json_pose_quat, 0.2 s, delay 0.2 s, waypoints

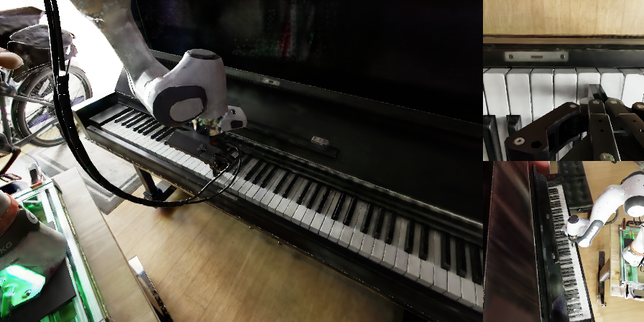R 455 -35 12, -3 1 -100, -30 95 2, 1. Camera 209 -469 530, 45 56 -70, 76 -65 -4
{"arm": {"position": [0.455, -0.035, 0.012], "rotation": [0.012, 0.154, -0.988, -0.008], "gripper": 0.001}}

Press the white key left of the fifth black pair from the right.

{"arm": {"position": [0.413, 0.086, 0.035], "rotation": [0.002, 0.157, -0.988, -0.005], "gripper": 0.000}}
